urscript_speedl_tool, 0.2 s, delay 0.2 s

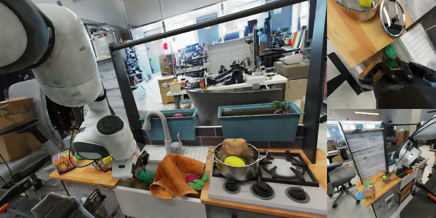R -198 450 563, -5 88 47, 79 -25 56, 46. Camera 537, -6 31 95, 98 20 0

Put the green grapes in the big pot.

speedl(in_tool([-0.001, -0.004, 0.074, -0.01, 0.00, 0.00]), a=5)
rq_move(123)
